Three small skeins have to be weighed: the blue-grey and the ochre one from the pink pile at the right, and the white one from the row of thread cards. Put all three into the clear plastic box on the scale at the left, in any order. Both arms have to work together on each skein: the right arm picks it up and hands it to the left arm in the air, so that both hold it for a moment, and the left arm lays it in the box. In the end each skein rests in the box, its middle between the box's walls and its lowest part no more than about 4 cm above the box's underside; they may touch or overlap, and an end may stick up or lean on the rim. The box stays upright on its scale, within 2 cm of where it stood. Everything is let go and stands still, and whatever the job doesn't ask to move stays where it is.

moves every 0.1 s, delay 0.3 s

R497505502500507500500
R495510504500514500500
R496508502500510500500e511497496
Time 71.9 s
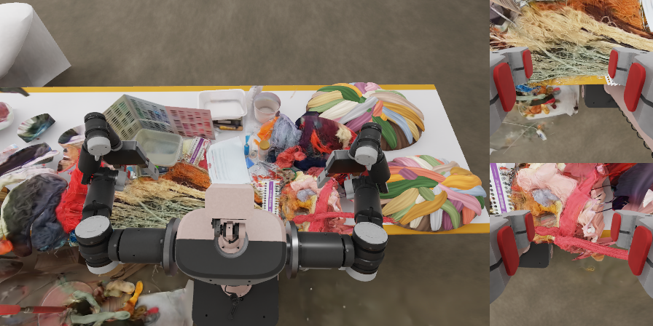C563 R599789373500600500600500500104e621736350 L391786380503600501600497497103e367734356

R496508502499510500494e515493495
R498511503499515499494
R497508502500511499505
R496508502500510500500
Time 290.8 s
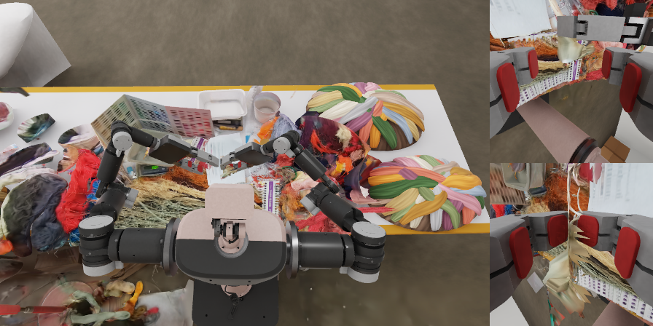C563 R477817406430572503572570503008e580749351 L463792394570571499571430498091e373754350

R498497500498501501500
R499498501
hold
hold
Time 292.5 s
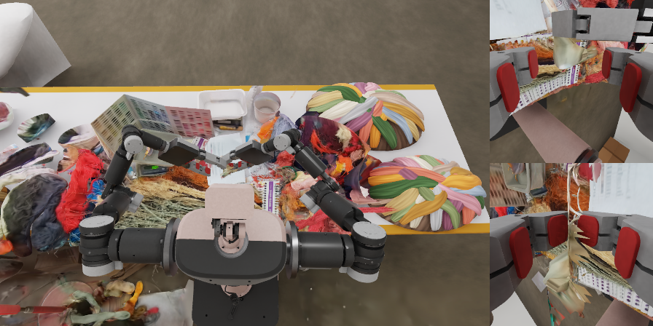C563 R477817406430571502571570499008e579747352 L471799395571571499571429498091e378758349

L510509500
L509508500
L508508500
L508507500
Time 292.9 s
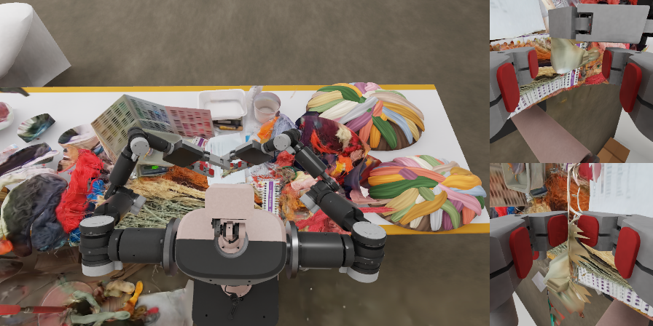C563 R477817406430571502571570499008e579747352 L475802395571571499571429498091e380759349

L506505499
L505505500
L505505500
L505505500
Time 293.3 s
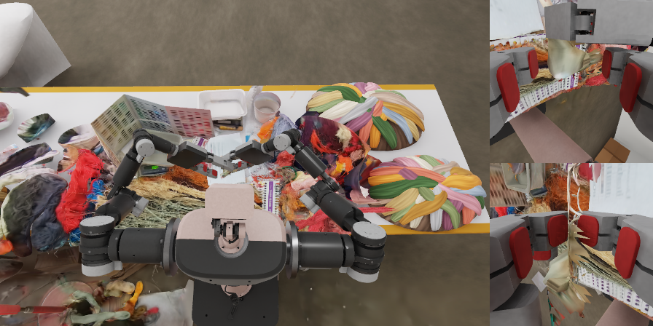C563 R477817406430571502571570499008e579747352 L478805395571571499571429498091e382761348

L504505500
L504504500
L504503500
L504503500
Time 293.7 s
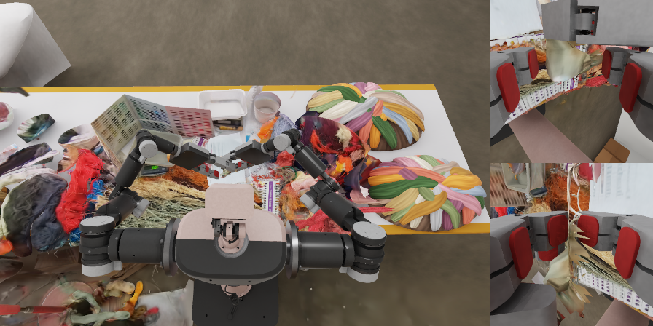C563 R477817406430571502571570499008e579747352 L480807395571571499571429498091e384761348

L503503500
L502503500
L502503500
L502502500
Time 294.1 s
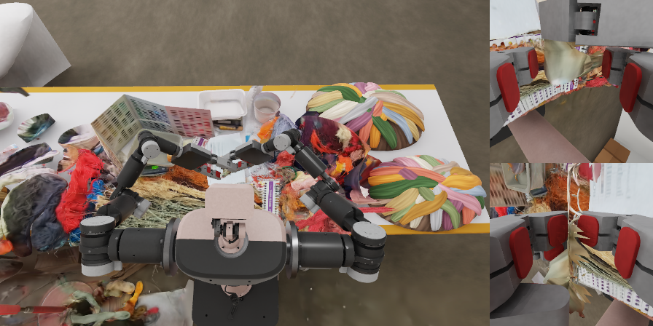C563 R477817406430571502571570499008e579747352 L482808395571571499571429498091e385762348

L502502500
L502502500
L502502500
L502502500
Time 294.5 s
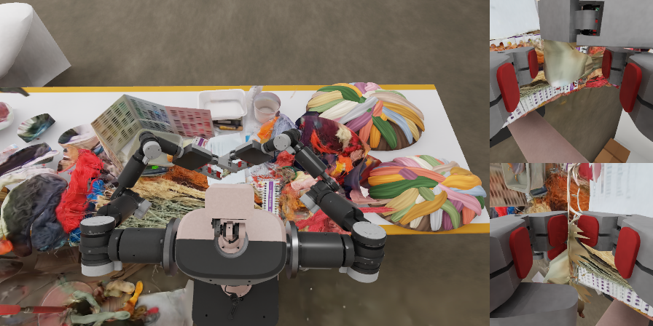C563 R477817406430571502571570499008e579747352 L483809395571571499571429498091e385762348

L502501500
L502501500
L502502500
L501502500
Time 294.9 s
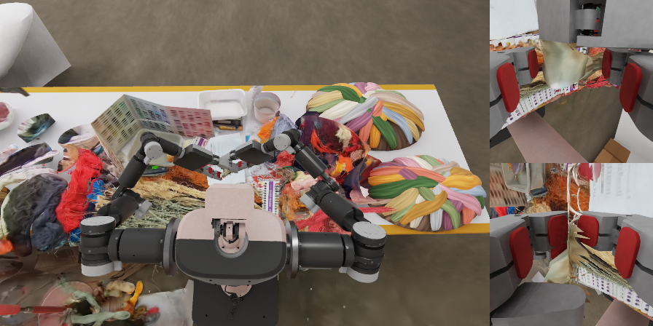C563 R477817406430571502571570499008e579747352 L484810395571571499571429498091e386762348

L501502500
L502502500
L501501500
L501500499500500500476
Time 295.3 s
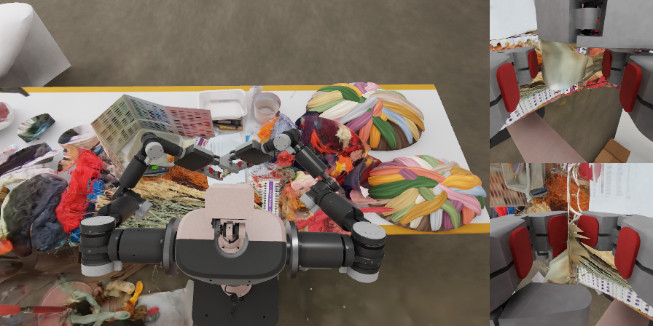C563 R477817406430571502571570499008e579747352 L484811395571571499571429498091e386763347

L500500500500500500476
hold
hold
hold
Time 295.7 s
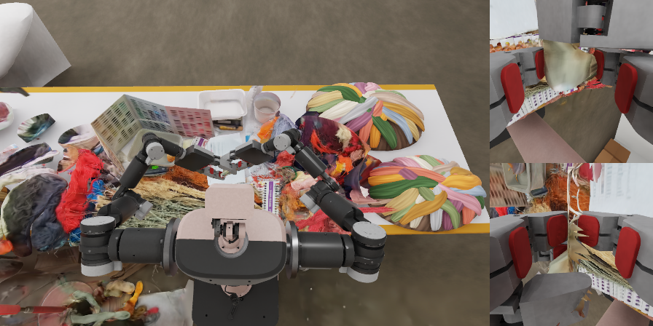C563 R477817407430571502571570499007e579747352 L485812395571571499571429499068e386763347

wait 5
L500501500500500500485
L499502500500500500485
L498502500
L498502500500501500505
L498502499
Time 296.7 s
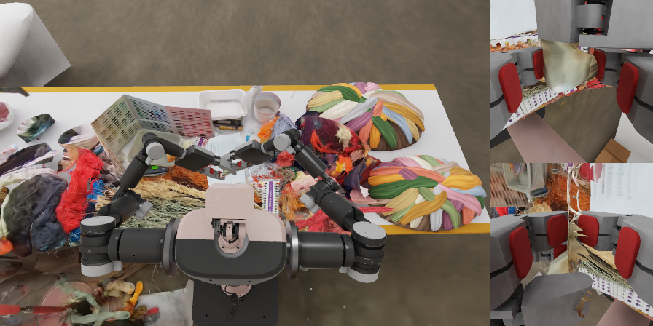C563 R477816407429571502571571499008e579747352 L485812395571571499571429498054e386763347

L498502500
L500502500500500500489
L501502500500500500489
hold
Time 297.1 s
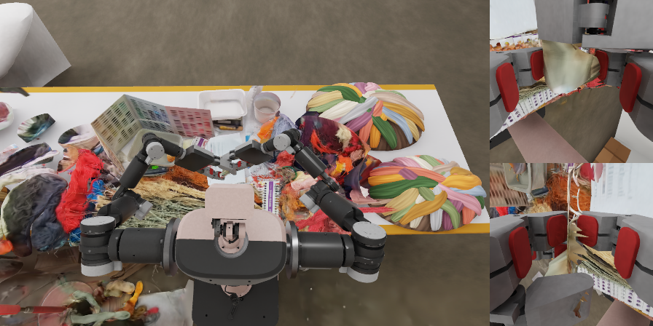C563 R477816407429571502571571500008e579747352 L485812395571570498570429498055e386763347

L500500500500500500510
hold
L500500500500499500506
hold
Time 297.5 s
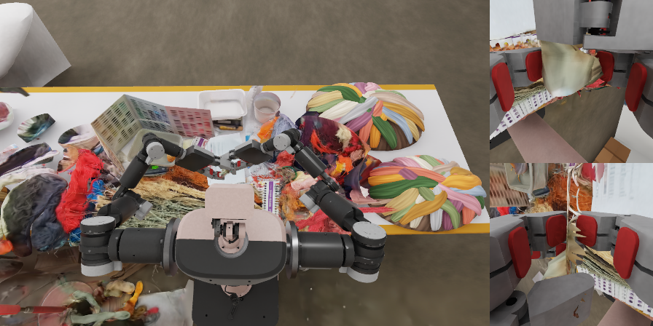C563 R476816407429570502570571500008e579747352 L485812395571570498570429498045e386763347

L500500500500500500506
hold
hold
hold
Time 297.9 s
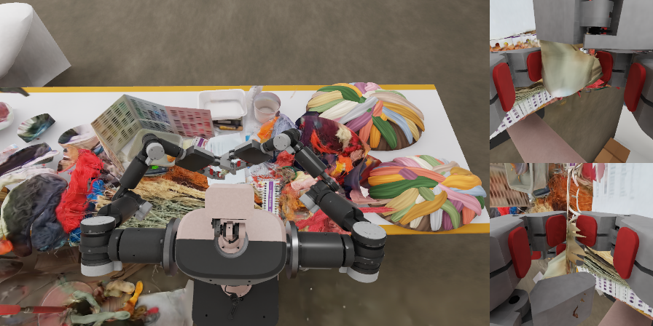C563 R476816407429570502570571500008e579747352 L485812395571570499570429498044e386763347

hold
hold
L500500501500500500511
L500499501500500501512
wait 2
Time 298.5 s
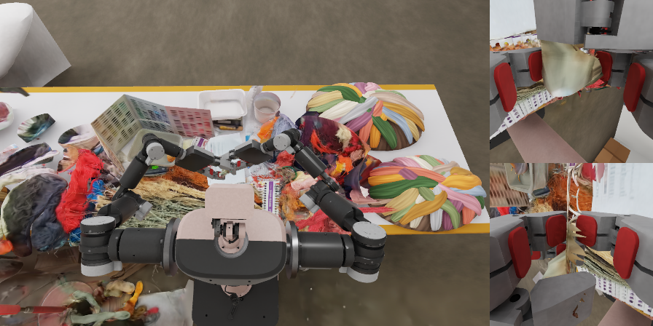C563 R476816407429570502570571500008e579747352 L485813395571570498570429498048e386763347

hold
hold
hold
hold
